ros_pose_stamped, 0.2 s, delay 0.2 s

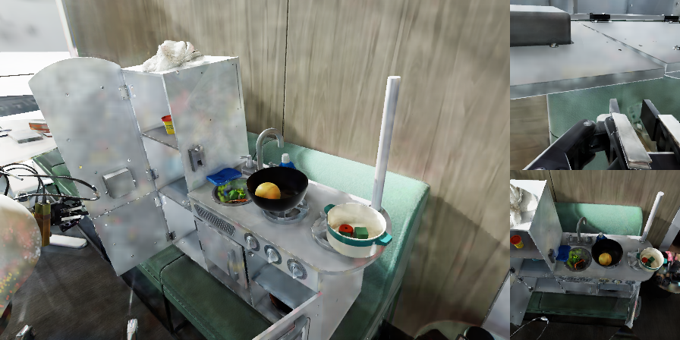R 720 267 311, 73 -62 -29, -22 18 -96, 28. Camera -162 -318 880, 90 -2 -43, -3 -100 0
pose: {position: {x: 0.7196, y: 0.2670, z: 0.3107}, orientation: {x: -0.341, y: 0.725, z: -0.543, w: 0.250}}
gripper: {position: 0.0283}

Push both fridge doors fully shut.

pose: {position: {x: 0.7248, y: 0.2677, z: 0.2980}, orientation: {x: -0.351, y: 0.727, z: -0.540, w: 0.239}}
gripper: {position: 0.0280}
